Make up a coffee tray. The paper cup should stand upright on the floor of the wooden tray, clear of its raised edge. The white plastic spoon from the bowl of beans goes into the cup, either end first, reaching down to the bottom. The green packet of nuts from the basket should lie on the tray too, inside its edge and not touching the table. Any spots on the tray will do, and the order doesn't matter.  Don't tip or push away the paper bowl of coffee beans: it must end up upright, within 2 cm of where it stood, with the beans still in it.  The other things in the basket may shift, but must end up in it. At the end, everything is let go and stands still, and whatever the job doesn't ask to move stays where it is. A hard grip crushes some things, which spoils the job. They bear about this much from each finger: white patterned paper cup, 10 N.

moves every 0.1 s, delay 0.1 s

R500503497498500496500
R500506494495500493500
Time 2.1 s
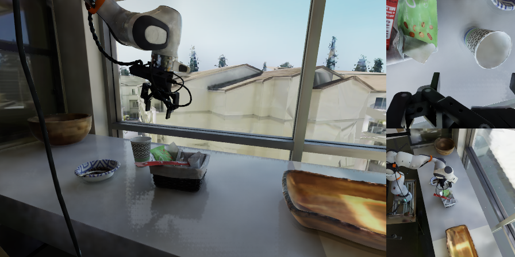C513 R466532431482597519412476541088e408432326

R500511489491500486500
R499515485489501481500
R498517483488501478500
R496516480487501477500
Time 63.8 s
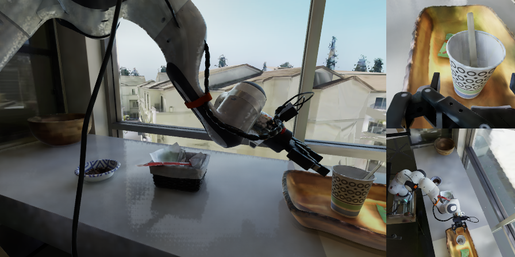C513 R590554372581546464458502409088e453462347

R496500494
R500502496
R502501498
R503498500
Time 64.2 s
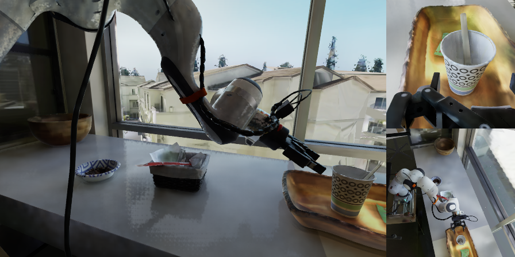C513 R588554370580547463458501409088e451459346

R504498500
R504498501
R504498501
R503498501
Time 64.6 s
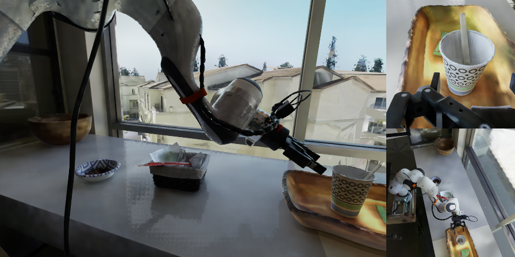C513 R588554370580547463458500409088e451459346

R503498502
R502499502
R501500502
hold
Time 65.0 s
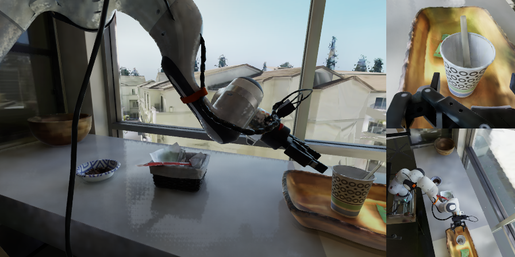C513 R589553370580547463458500409088e452459346

hold
hold
hold
hold
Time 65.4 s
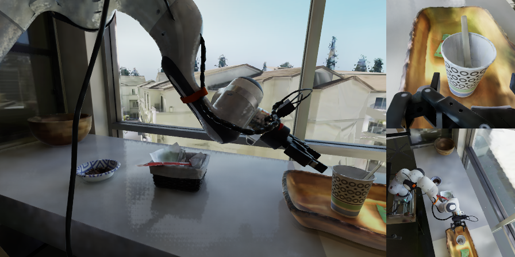C513 R589553370580547463458500409088e452459346

hold
hold
hold
hold
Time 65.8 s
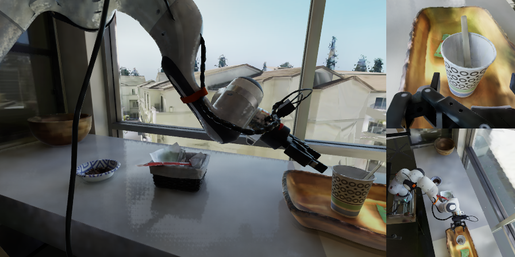C513 R589553370580547463458500409088e452459346

hold
hold
hold
hold
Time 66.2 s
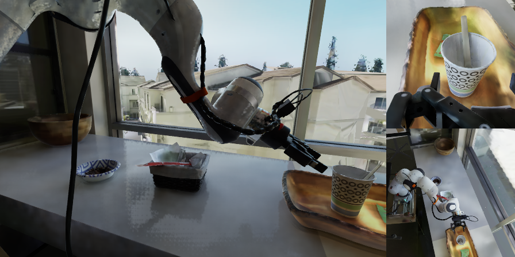C513 R589553370580547463458500409088e452459346

done
